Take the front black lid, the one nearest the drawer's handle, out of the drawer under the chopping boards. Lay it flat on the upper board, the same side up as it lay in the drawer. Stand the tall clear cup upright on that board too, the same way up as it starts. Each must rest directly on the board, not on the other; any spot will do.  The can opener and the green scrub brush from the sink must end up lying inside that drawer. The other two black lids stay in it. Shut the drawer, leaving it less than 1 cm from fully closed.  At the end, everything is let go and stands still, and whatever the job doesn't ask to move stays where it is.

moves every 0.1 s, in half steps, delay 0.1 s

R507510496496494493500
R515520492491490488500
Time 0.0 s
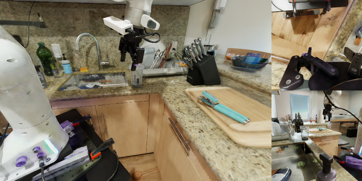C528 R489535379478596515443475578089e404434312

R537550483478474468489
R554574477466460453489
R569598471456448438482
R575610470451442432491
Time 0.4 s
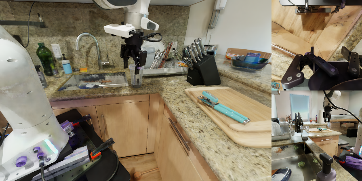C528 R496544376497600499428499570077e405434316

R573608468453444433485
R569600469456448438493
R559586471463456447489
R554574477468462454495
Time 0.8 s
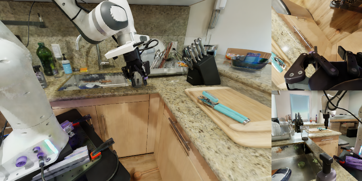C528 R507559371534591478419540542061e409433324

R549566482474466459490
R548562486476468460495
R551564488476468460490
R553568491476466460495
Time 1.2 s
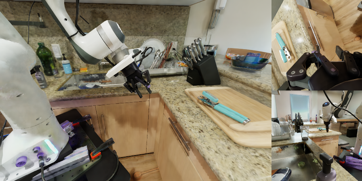C528 R513568367558577474425563518051e418433332

R557568490474468459489
R562566493473468457494
R556554501479474466493
R546544510488480474500
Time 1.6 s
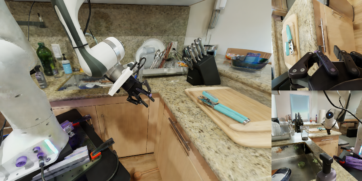C528 R518576363575561474436577498040e428435338

R532526515494488485500
R525510517498494490500
R518500516501498494500
R516494515502498493500
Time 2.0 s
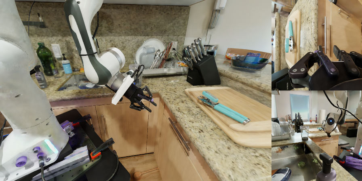C528 R522581364580555476442581490038e437438343

R513494511
R511494510
R508498506
R505500505
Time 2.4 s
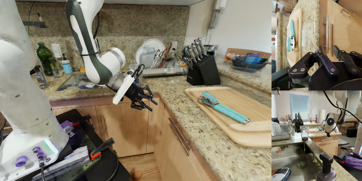C528 R523580364581554477443582490038e437438343

R503502503
hold
hold
hold
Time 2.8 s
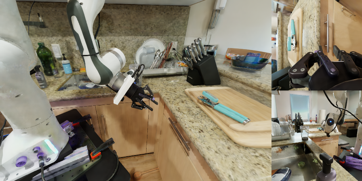C528 R523580365582553478444582491038e438439344

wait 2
R507508496499502496500
R515518492500504492500
R534550486501508477500
R551580482500512465500
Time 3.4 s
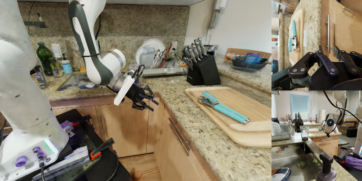C528 R525580364583550477447584491038e441440345

R566614476501516454500
R576642475502518450500
R580642475501518454500
R581632470500518459500
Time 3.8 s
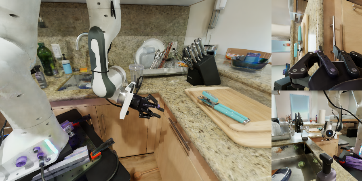C528 R535593360592526470472596496038e460457357

R585606467500514473500
R591578466498508484500
R585548467498506492500
R576524467497504497500
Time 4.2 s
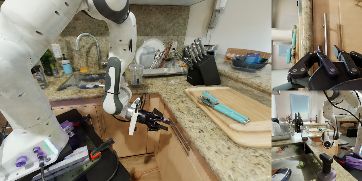C528 R546607357593515467483598497038e473476365

R557512472
R543510473
R527510477499504504500
R516510480499504506500
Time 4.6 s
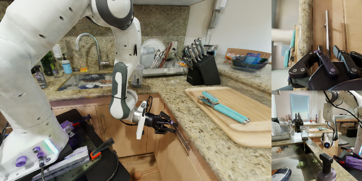C528 R553608355593513467486599497038e476480365

R508508484499504506500
R506508484499504506500
R508508484499504506463
R508508484499504506463
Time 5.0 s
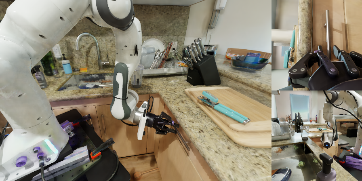C528 R553608355593513466485599498035e476481365

R508506484497504505466
R507504486497504505476
R505504488497502505485
R505500488497502503489
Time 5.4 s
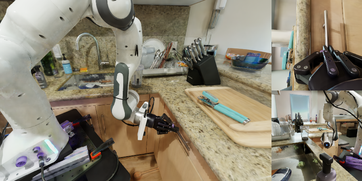C528 R553609355593514466484599498012e476480364

R505500488497502503489
R505500488497502503489
R490500486496502507490
R475500483495502514490
R435502477494500526490
R396502469493498539490
R355502463493496549490
R325502458492496553490
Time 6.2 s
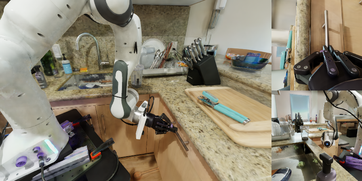C528 R548609354592522467475597496012e474475363

R310504455493496557490
R304504453493496557490
R304504453493496557490
R304504453493496557490
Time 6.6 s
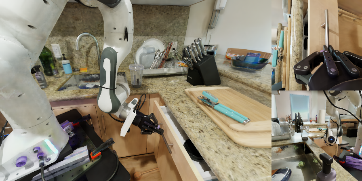C528 R530609351587539469457590493011e468464360

R316502454492498553490
R329502455492498551490
R354502459493500541490
R376502462493502530490
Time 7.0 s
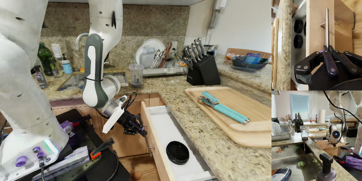C528 R507610348576558471437577489011e459454355

R399502465494504520490
R416500467493504514490
R435500470495504512490
R448500471496504509490
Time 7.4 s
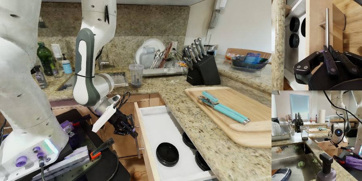C528 R499610347573562472433574488011e456451354

R459500473496504507490
R463500474496504507490
R463500474496504507516
R461498474496504507516
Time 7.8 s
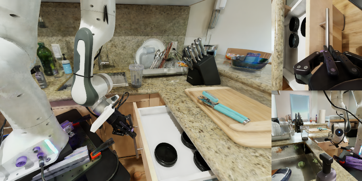C528 R498610346573562472433573488011e456451354

R463498476496506507516
R477494481497504503507
R478480495
R472466503
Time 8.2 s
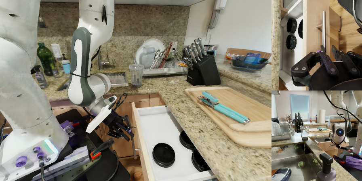C528 R493610344571564470430571488028e454450353

R473430517496502509500
R478394530496500517500
R509380529509510520500
R542372523520522516500
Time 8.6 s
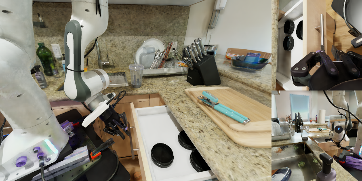C528 R488604346562571466423563490028e446444348

R574392499535548510505
R588418481547568507505
R600444472553580506506
R608464470557584507500
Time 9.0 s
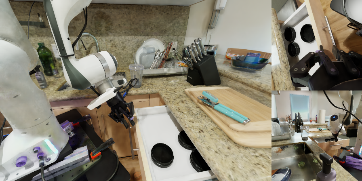C528 R495593346548581466420557521033e432436337

R612480469557586507500
R613490467558586509500
R605504467554582510500
R597516468549576509500
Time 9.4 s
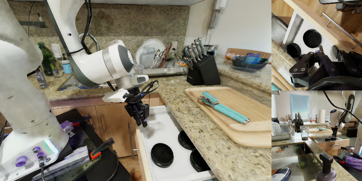C528 R508589342530592475440538570034e433436331

R584526472543568508500
R574532474539562509500
R564536476535554510500
R559538482533550509500
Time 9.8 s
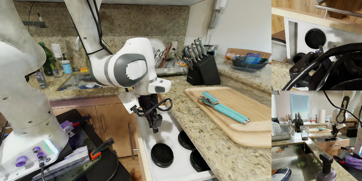C528 R520591337518598491475513596034e442438329

R549534488524536507500
R540530495518526506500
R527522502512512505500
R518514508507504504500
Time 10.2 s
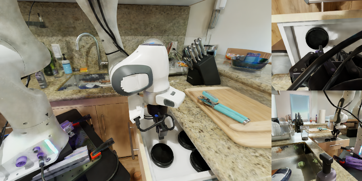C528 R525594334515599499492502600034e447441327

R515510511
R511506512
R511506510
R511506510
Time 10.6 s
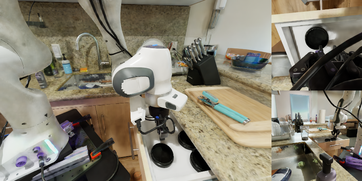C528 R526595334515599501493500600034e449441326

R508506506
R505506503
hold
hold
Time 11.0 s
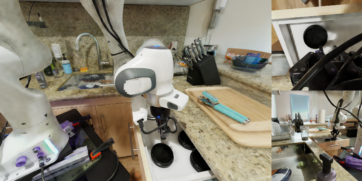C528 R527596335514599501492500600034e450442326

hold
R498496499
R498496500
R498496500
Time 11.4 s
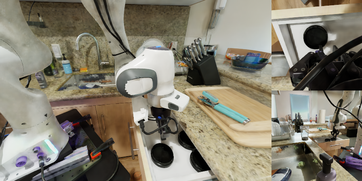C528 R527596335513599501492500600034e451442326

R498496500
R498496499
R498496499
R498496499
R499514506500506498500
R501530514499510496500
R503570520499514496500
R506606525499512496500
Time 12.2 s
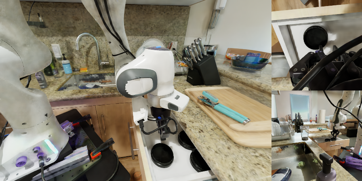C528 R527597335513599501494500600034e452443326

R507616521501510496500
R511612512500506498500
R514590505
R517568502
